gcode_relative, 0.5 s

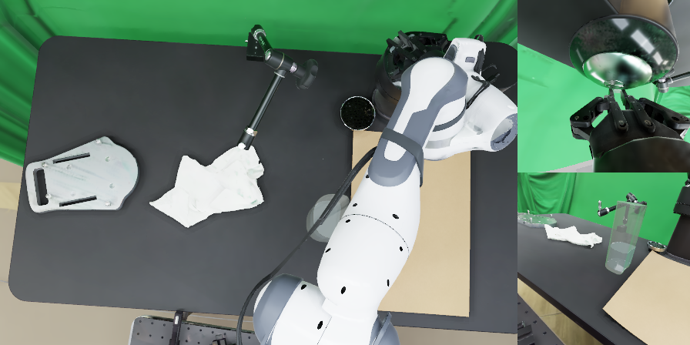R 818 -169 320, 66 43 -62, -64 75 -16, 18. Camera 331 45 1426, 16 3 -99, 13 -99 -1

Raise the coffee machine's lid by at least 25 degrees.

G91 G1 X1.6 Y-11.5 Z25.0 A5.5 B0.5 C-0.2 S0.3
